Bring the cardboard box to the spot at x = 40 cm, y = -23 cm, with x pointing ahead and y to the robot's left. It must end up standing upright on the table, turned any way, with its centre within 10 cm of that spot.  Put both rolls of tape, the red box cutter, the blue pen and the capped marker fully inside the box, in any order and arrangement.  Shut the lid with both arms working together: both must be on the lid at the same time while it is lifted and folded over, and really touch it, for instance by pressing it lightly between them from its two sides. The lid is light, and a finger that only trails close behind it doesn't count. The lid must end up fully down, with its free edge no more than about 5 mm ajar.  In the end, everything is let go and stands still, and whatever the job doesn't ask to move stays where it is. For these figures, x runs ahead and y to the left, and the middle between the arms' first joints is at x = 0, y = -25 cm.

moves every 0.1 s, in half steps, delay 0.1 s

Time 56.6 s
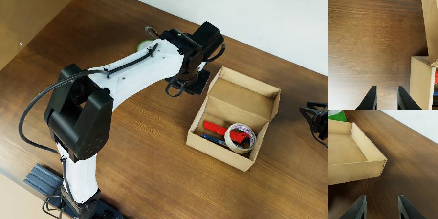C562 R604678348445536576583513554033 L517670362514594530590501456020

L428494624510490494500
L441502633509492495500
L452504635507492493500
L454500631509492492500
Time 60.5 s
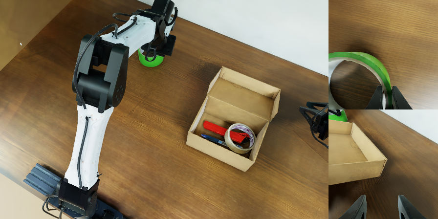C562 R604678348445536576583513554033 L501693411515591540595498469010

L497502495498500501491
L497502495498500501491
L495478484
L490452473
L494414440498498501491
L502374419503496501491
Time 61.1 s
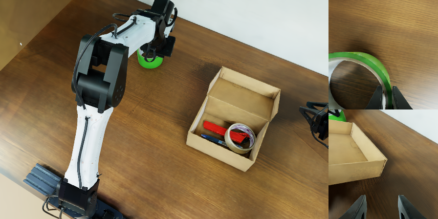C562 R604678348445536576583513554033 L498692406512593534595499469010

L525358400511490495491
L553358388517486494491
L564384367514484496491
L561410362510478496491
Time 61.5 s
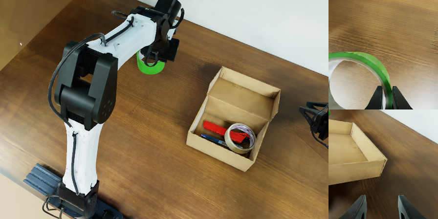C562 R604678348445536576583513554033 L503676389512593536595499470010

L558426366508474498491
L560430372511470498491
L571434379512468497491
L579440384513468494491
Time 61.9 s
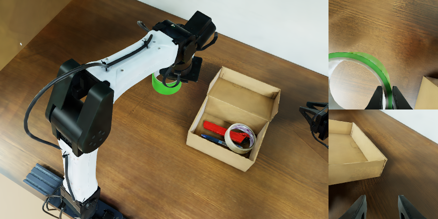C562 R604678348445536576583513554033 L518667362508593535597501475010

L594448398515466493491
L611446413517466490491
L624462431517466490491
L621488437512466493491
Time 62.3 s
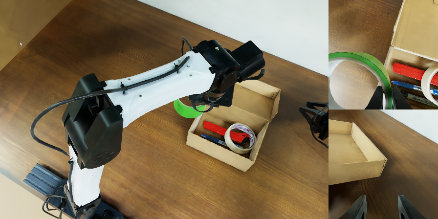C562 R604678348445536576583513554033 L533662344504593536598502482010

L596496458512470493491
L575490473514474492491
L540482492514480492491
L520478506514484492491
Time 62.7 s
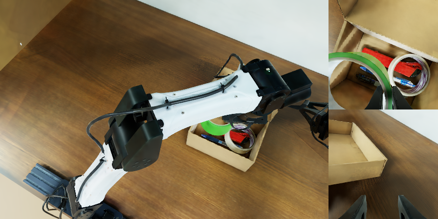C562 R604678348445536576583513554033 L550664334501592538600502493010

L506480510510490494491
L504482510510492496491
L502484508508496498491
L502484508509496499491
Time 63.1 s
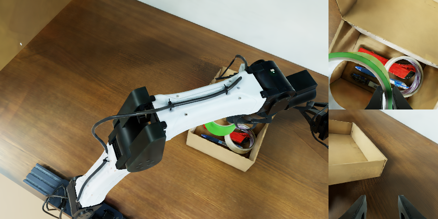C562 R604678348445536576583513554033 L550663335501592540600500497010

L501488506507498500491
L502492503
hold
hold
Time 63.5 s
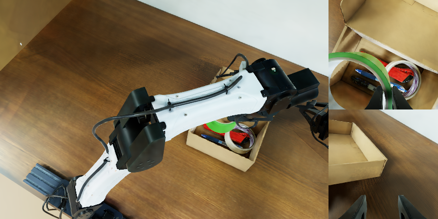C562 R604678348445536576583513554033 L551662336501590543600500498010

hold
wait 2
L496526498
L492552495499498498491
L475576490
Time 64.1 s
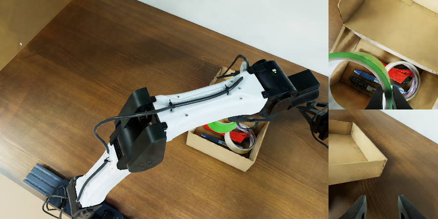C562 R604678348445536576583513554033 L551664336501590543600500498010

L461568486498496501491
L453536489
L449510494501498494491
L463502497503498493491
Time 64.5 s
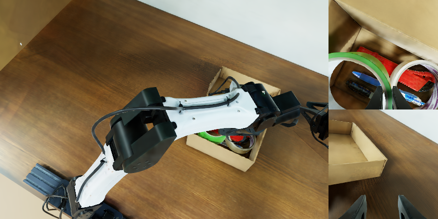C562 R604678348445536576583513554033 L547680334497591541600504499010

L476508499503498493491
L483520499
L486526499
L490524499
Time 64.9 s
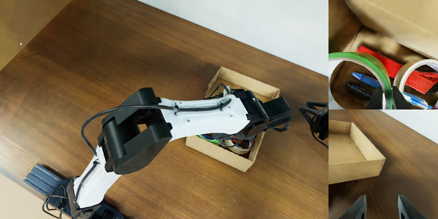C562 R604678348445536576583513554033 L545684333499590543600501499010

L493528500
L491522501
L487518501
L484516500
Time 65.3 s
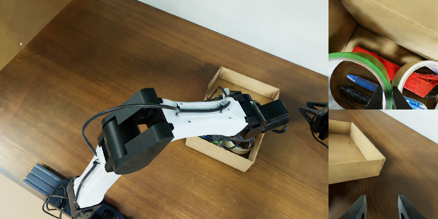C562 R604678348445536576583513554033 L545686334501590543600499499010

L484516500
L484514500
L488508500
L494504499
